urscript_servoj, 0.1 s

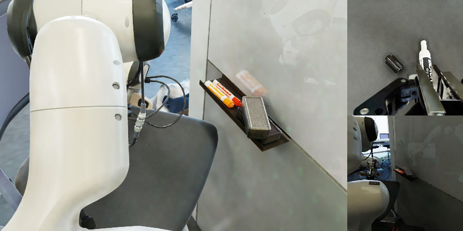R joints 25 43 -2 -100 24 112 23, 443 281 -12, -57 15 -81, 27 96 -1, 17. Camera -151 -167 765, 70 27 -66, 36 -93 0
servoj([0.4303, 0.7431, -0.0349, -1.7507, 0.4125, 1.9478, 0.4075])
rq_move(207)

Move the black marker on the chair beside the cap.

servoj([0.4275, 0.7365, -0.0311, -1.7750, 0.4194, 1.9869, 0.3944])
rq_move(254)
